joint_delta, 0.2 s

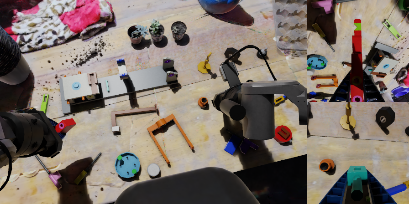R joints -87 -89 100 -133 -49 62 -16, 361 -301 59, 41 -13 -90, 10 -98 18, 34. L joints -101 94 -90 -130 -82 -61 98, 335 210 159, 19 -15 -97, 91 41 11, 20. Camera 144 -7 841, 30 -6 -95, -21 -98 0

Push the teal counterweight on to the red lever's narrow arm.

R504468522466566468404466 L509491493531535505407480
